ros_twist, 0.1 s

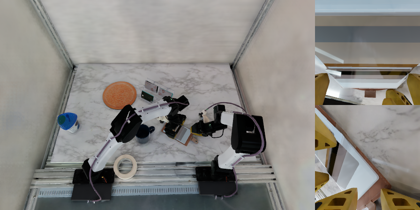R 227 -218 20, 7 67 -74, -1 -74 -67, 24. L 239 -132 22, -21 -30 -93, 83 -55 0, 84. Camera -160 16 970, 51 -3 -86, -2 -100 2

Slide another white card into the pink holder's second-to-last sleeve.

right_twist: {linear: {x: -0.002, y: 0.003, z: -0.005}, angular: {x: 0.00, y: 0.00, z: 0.00}}
right_gripper: {position: 0.024}
left_twist: {linear: {x: 0.000, y: 0.000, z: 0.000}, angular: {x: 0.00, y: 0.00, z: 0.00}}
left_gripper: {position: 0.079}
